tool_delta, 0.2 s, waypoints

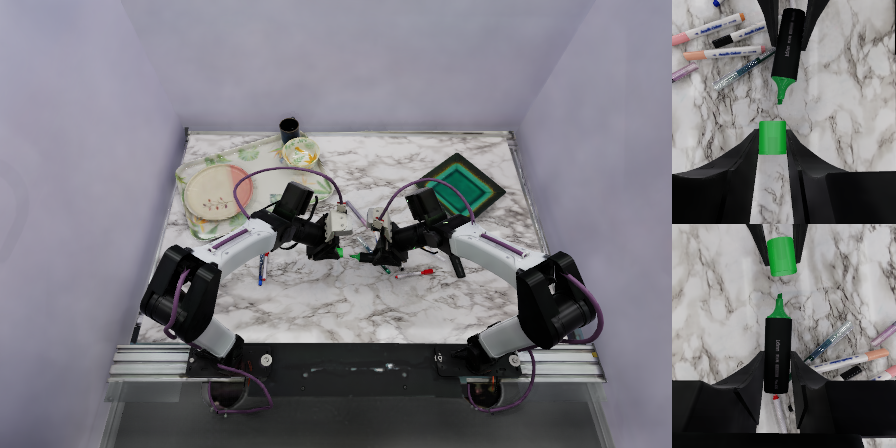R 112 866 403, -80 60 1, 8 8 99, 26. L 11 859 416, 81 58 2, 5 -4 -100, 26. Camera 966, 1 87 50, 100 -1 0

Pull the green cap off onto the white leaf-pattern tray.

R509502504501505495474 L506506505496503502474
